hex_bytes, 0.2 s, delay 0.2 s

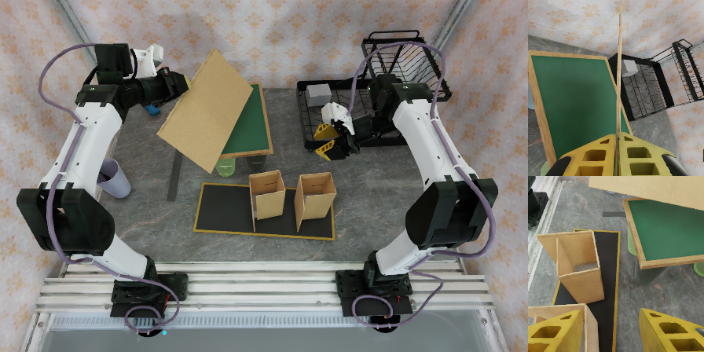R 139 589 427, -83 55 0, -1 -1 100, 41. L -198 531 570, 64 44 63, 69 -68 -23, 2. Camera 854, 0 87 49, 100 0 0

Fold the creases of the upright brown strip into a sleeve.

8257F97CB7B086382B8F87BF8E87B485F78D9B9FFF
